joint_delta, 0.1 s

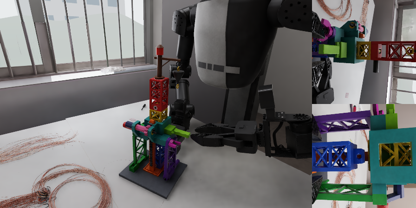R joints 11 -21 47 -85 -5 -27 -25, 361 1 58, 92 38 -10, 38 -92 0, 56. L joints 5 80 -43 -115 45 -25 -21, 321 130 189, 36 -90 -24, -93 -38 1, 36. Camera 712 435 479, -57 -73 -38, -79 61 1

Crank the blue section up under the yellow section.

R525477501478513492490499 L500500500500500500500501
